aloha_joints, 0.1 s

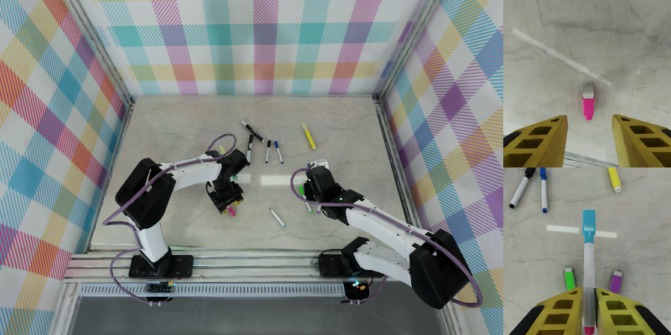R joints 34 60 27 -17 19 21, 258 -202 93, 68 4 -73, 10 -99 3, 8. L joints -41 103 63 -53 11 -74, 199 88 36, -17 -11 -98, 55 -83 0, 37. Camera -169 1 952, 50 1 -87, 0 -100 -1
[-0.713, 1.793, 1.095, -0.921, 0.190, -1.297, 0.39, 0.592, 1.043, 0.463, -0.304, 0.340, 0.359, 0.09]

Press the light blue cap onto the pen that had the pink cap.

[-0.712, 1.794, 1.095, -0.923, 0.179, -1.297, 0.41, 0.460, 1.110, 0.461, -0.173, 0.227, 0.249, 0.00]
